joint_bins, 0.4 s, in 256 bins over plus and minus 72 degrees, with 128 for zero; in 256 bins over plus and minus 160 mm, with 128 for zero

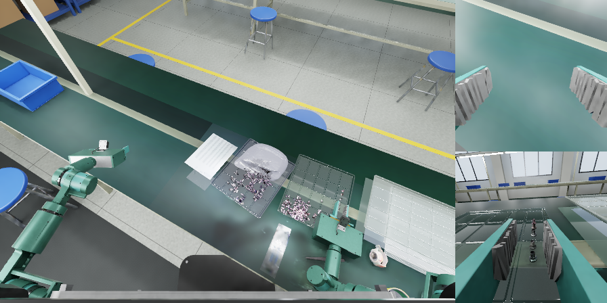R joints -105 84 52 -58 -97 82 141, 346 -441 35, 89 -44 -10, -44 -89 -7, 27. L joints 79 88 -92 -80 10 43 -19, 563 455 105, 76 -2 -65, -1 -100 2, 80. Torso joints 35. Base. Camera 61 -2 842, 56 0 -83, 0 -100 0

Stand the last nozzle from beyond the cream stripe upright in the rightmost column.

114 104 134 53 181 106 64 79 128 128 128 128 128 128 128 255 128 128 128 128
